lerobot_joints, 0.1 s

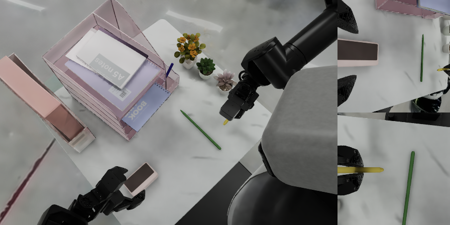R joints 89 -120 -57 -137 -30 59 27, 270 -220 59, -1 7 -100, 99 14 0, 11. L joints 93 103 55 -112 36 3 -35, 317 203 86, 1 -64 -76, -100 -1 0, 81. Camera 153 204 970, 29 -26 -92, -67 -74 0
{"right_j1.pos": 89.3, "right_j2.pos": -119.8, "right_j3.pos": -56.7, "right_j4.pos": -137.4, "right_j5.pos": -30.5, "right_j6.pos": 59.3, "right_j7.pos": 27.3, "right_grip.pos": 12, "left_j1.pos": 92.9, "left_j2.pos": 102.5, "left_j3.pos": 55.2, "left_j4.pos": -112.0, "left_j5.pos": 36.0, "left_j6.pos": 2.6, "left_j7.pos": -35.0, "left_grip.pos": 88}

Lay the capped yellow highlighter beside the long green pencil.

{"right_j1.pos": 81.0, "right_j2.pos": -124.4, "right_j3.pos": -45.6, "right_j4.pos": -133.1, "right_j5.pos": -15.9, "right_j6.pos": 44.8, "right_j7.pos": 39.8, "right_grip.pos": 0, "left_j1.pos": 92.9, "left_j2.pos": 102.5, "left_j3.pos": 55.2, "left_j4.pos": -112.0, "left_j5.pos": 36.0, "left_j6.pos": 2.6, "left_j7.pos": -35.0, "left_grip.pos": 91}
